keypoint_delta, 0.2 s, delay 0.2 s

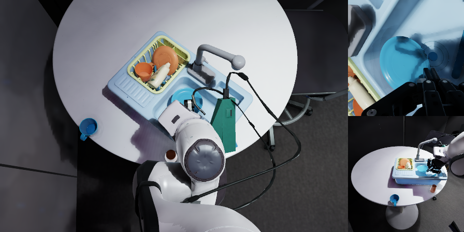R 40 724 220, -3 87 50, 5 50 -87, 5. Camera 821, 0 96 29, 100 0 0

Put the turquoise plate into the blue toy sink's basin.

R501503508499513478499505485
